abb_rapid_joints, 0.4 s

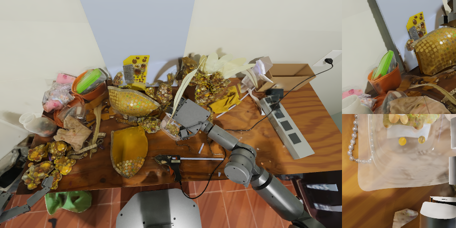R joints -80 98 -129 84 19 -15 143, 549 -101 74, 11 0 -99, -95 -28 -10, 32, tips -60 -70 134, -66 -108 131, -42 -126 130, -5 -90 65. L joints -83 -46 -129 91 -113 -126 -12, 364 430 177, 94 0 -35, -1 -100 -2, 129, tips -62 47 147, -95 192 126, -73 218 119, -11 105 32. Camera 304 17 674, 43 -12 -90, -9 -99 9
T_ROB_R: MoveAbsJ [-80.3,97.6,-129.2,84.1,19.0,-14.7,143.3], vmax, fine, tool0;
T_ROB_R: g_MoveTo 31.8;
T_ROB_R: Set_thumb [-59.9,-69.9,133.9];
T_ROB_R: Set_index [-65.7,-108.1,131.0];
T_ROB_R: Set_middle [-41.9,-126.0,130.5];
T_ROB_R: Set_ring [-5.5,-90.5,65.0];
T_ROB_L: MoveAbsJ [-82.5,-45.6,-128.5,90.7,-113.1,-125.6,-11.7], vmax, fine, tool0;
T_ROB_L: g_MoveTo 129.0;
T_ROB_L: Set_thumb [-62.0,47.2,146.7];
T_ROB_L: Set_index [-94.9,192.3,126.0];
T_ROB_L: Set_middle [-73.2,218.0,119.3];
T_ROB_L: Set_ring [-11.1,104.7,32.3];

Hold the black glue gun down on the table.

T_ROB_R: MoveAbsJ [-89.7,83.4,-135.1,93.1,23.4,3.5,143.2], vmax, fine, tool0;
T_ROB_R: g_MoveTo 33.5;
T_ROB_R: Set_thumb [-59.9,-70.1,133.7];
T_ROB_R: Set_index [-65.5,-107.7,130.7];
T_ROB_R: Set_middle [-41.7,-125.6,130.2];
T_ROB_R: Set_ring [-5.5,-90.4,64.7];
T_ROB_L: Set_thumb [-61.6,47.1,146.7];
T_ROB_L: Set_index [-94.7,191.9,126.1];
T_ROB_L: Set_middle [-73.5,218.5,119.0];
